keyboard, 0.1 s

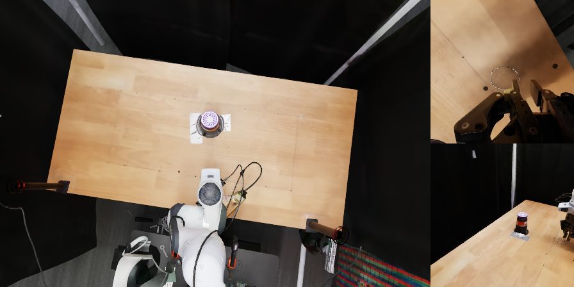R -15 1532 -26, 0 100 -1, -72 0 -70, 23. Camera 1582, 0 99 11, 100 0 0

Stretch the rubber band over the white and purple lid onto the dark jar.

> f5 w1
